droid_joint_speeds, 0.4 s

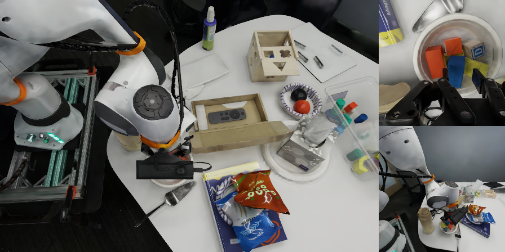R joints -43 3 20 -157 7 158 -116, 362 -152 99, 0 6 -100, -100 8 1, 41. Camera 409 -407 804, 3 45 -89, 100 -6 0

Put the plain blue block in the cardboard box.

[0.00, 0.09, -0.01, 0.01, -0.07, 0.08, 0.04, 0.52]
